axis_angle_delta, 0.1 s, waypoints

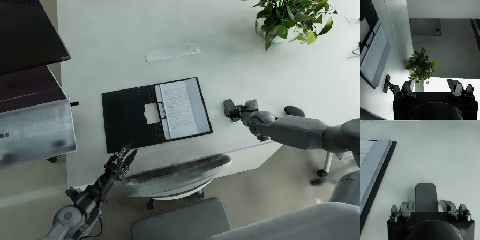R 610 -366 10, 65 5 -76, 6 -100 -1, 63. L 429 99 293, 66 -75 -3, 6 1 100, 72. Camera 121 23 1092, 41 -11 -90, -27 -96 0

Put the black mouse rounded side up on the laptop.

right position: -0.1 0.0 0.1; rotation: -0.15 0.98 0.14 0.8; gripper: 6.4
left position: 0.0 0.0 0.0; rotation: -0.83 -0.55 0.01 0.2; gripper: 7.2
